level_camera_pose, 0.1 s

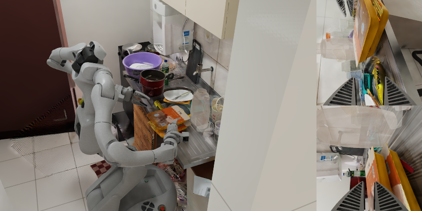R 107 1122 1454, 15 21 97, -2 98 -21, 19. L -81 1140 1711, 93 32 -19, -31 95 6, 55. Camera 1234, 0 56 83, 100 0 0
R527781613515521597498598479019 L480785678593532481469595506055

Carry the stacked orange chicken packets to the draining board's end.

R529783608512520597498598480021 L482786675592528474473596507058
